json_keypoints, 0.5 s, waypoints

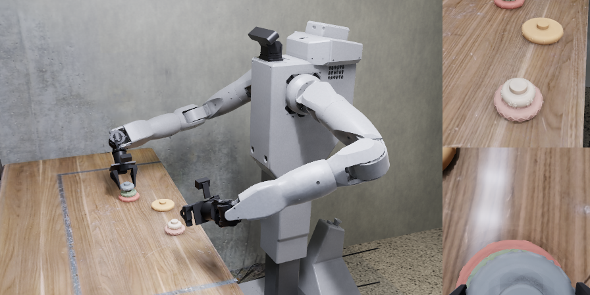R 658 -172 59, -2 67 -74, 100 5 1, 60. L 537 318 157, 20 -92 -34, -98 -21 0, 89. Base. Camera 1016 1689 903, -36 -87 -34, -92 39 0
{"right": {"points": [660.2, -252.6, 148.4, 617.7, -174.3, 58.6, 697.7, -170.5, 59.8]}, "left": {"points": [513.1, 428.1, 197.2, 483.1, 306.3, 156.5, 589.9, 328.9, 156.6]}, "base": [0.0, 0.0, 0.000]}

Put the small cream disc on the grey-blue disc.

{"right": {"points": [659.6, -251.2, 145.1, 608.0, -173.4, 55.2, 705.7, -168.9, 56.2]}, "left": {"points": [513.1, 427.9, 196.9, 482.8, 306.0, 156.4, 590.3, 328.7, 156.6]}, "base": [0.0, 0.1, 0.000]}
